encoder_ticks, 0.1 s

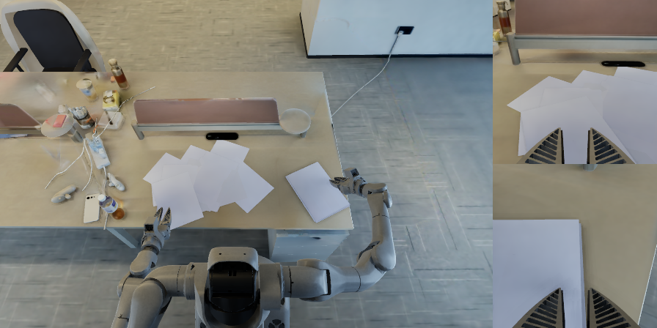R joints -37 -66 -14 -70 36 -29 46, 596 -496 44, 60 31 -74, 45 -89 0, 25. L joints 124 16 -38 -163 -45 30 8, 353 344 191, 88 2 -47, 2 -100 0, 26. Camera -143 -42 1385, 53 1 -85, 1 -100 -1
1628,1294,1888,1248,2454,1721,2571,25,3462,2232,1611,193,1539,2391,2134,26

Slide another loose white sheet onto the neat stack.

1629,1295,1886,1251,2451,1722,2574,27,3462,2232,1611,193,1539,2391,2134,27
